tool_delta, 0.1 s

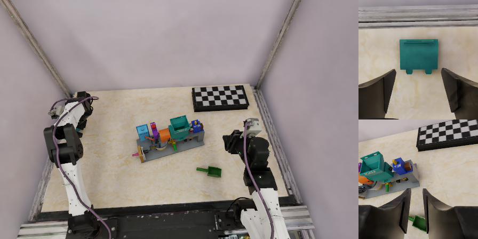R 202 754 427, -25 28 93, 94 29 16, 25. L -542 929 572, -71 71 -3, -5 0 100, 90. Camera 983, 0 83 56, 100 0 0

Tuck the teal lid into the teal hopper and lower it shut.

R500500500500500500499 L498500522500499500501
